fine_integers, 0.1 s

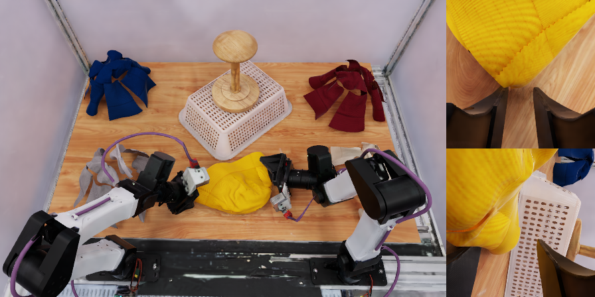R 302 -94 38, 24 90 -36, 15 33 93, 62. L 193 136 26, 27 -62 -74, -91 -42 2, 29. Camera -170 13 951, 51 3 -86, 2 -100 -2
30174,-9374,3755,4054,24681,17049,6215,19316,13578,2636,21968,-13922,8384,2850

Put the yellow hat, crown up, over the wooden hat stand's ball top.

29610,-9397,3925,3978,24547,17453,6191,20381,13012,3827,21854,-13754,9016,2852
